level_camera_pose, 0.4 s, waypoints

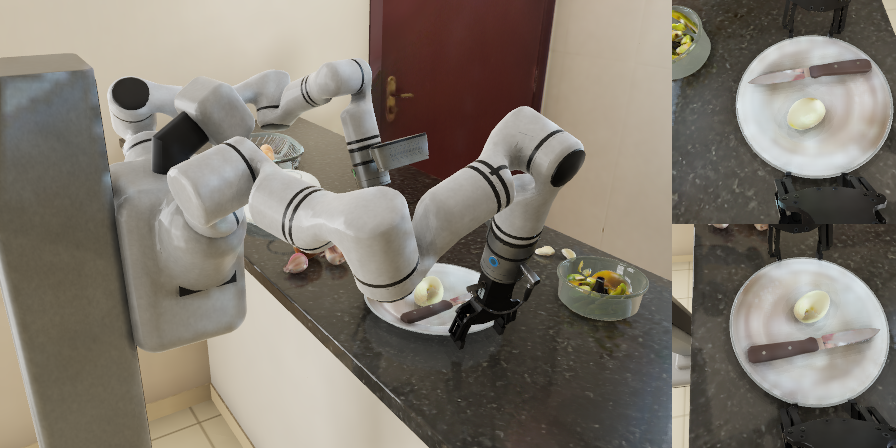R 203 493 754, -5 93 35, 92 -10 39, 62. L 101 493 958, 25 93 -26, -86 10 -50, 62. Camera 523, 0 40 92, 100 0 0
R551623439495593535592490539062 L525623490525593474414510450062

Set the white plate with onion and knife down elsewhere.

R550624440495593536592490539055 L526623488525593475414510450055
